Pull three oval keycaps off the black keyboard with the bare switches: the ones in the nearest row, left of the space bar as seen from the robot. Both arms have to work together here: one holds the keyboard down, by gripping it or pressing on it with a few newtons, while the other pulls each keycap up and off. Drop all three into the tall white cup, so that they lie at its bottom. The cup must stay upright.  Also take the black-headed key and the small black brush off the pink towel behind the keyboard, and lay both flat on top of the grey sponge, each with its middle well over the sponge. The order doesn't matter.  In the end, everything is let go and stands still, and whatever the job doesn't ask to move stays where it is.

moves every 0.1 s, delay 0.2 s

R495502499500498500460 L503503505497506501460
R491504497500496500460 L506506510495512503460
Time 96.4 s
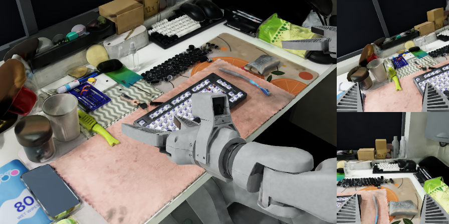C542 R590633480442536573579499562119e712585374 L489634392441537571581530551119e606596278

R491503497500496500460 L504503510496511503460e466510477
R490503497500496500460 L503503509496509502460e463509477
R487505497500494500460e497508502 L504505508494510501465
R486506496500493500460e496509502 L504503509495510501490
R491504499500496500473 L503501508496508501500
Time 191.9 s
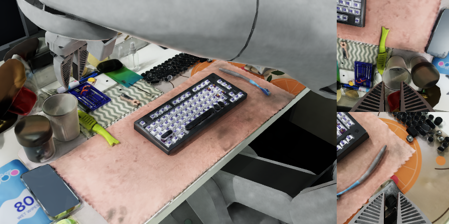C542 R574670508469595500499499600022e667560472 L443632428477595521443504418029e484521336

hold
hold
hold
R500500500500499500514
R500500500500499500510
hold
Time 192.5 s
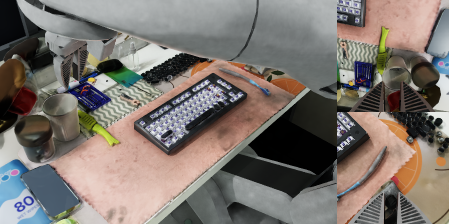C542 R573670507468595500499500600025e667560472 L443632428477595521443504418029e484521336

hold
hold
hold
R500494500
R500488500
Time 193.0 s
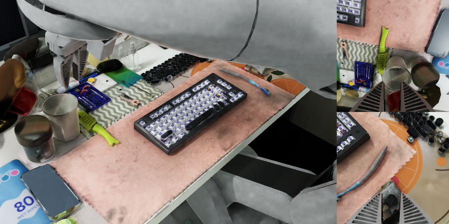C542 R574670507468595500498500600032e667560472 L443632428477595521443504418029e484521336

R501490501
R501489501500501500540
R501486499500501500540
R500483498500500500539
R499483498500500500521
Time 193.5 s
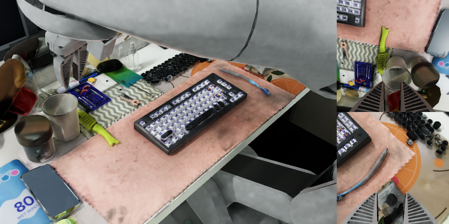C542 R574666507468595500498500600059e667559472 L443632428477595521443504418029e484521336

R500483500500500500510
R500487500
R500487500
R500485498
R500483498
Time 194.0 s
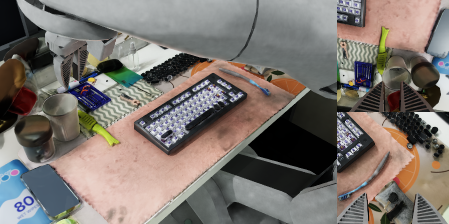C542 R574660506469595499498500600088e668557472 L443632428477595521443504418029e484521336

R501483498
R501483498
R500485499
R500491500e502492499
R500496500e501494499
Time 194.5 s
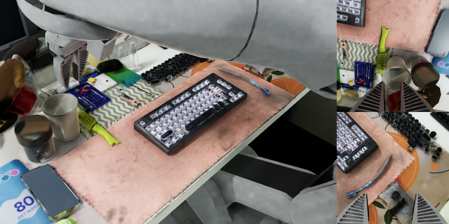C542 R575653505469595499498500600088e670555471 L443632428477595521443504418029e484521336

R496494502
R497497501
R497497500
R497498500
R498498500
hold
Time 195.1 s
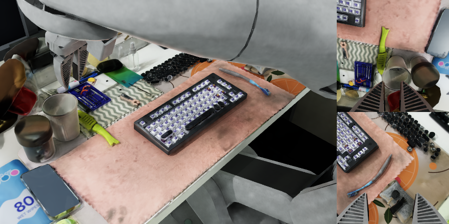C542 R575651505469595499498500600088e670553471 L443632428477595521443504418029e484521336

hold
hold
hold
hold
hold
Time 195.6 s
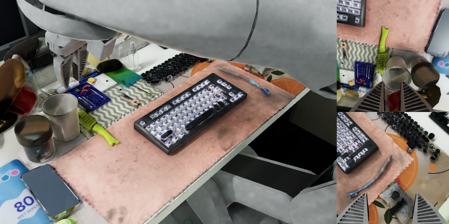C542 R575651505469595499498500600088e670553471 L443632428477595521443504418029e484521336

hold
hold
hold
hold
hold
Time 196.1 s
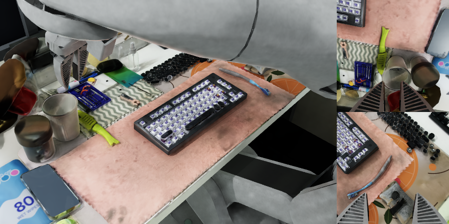C542 R575651505469595499498500600088e670553471 L443632428477595521443504418029e484521336

hold
hold
hold
hold
hold
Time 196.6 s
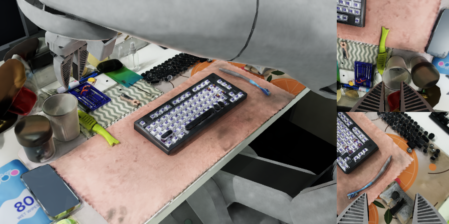C542 R575651505469595499498500600088e670553471 L443632428477595521443504418029e484521336

done
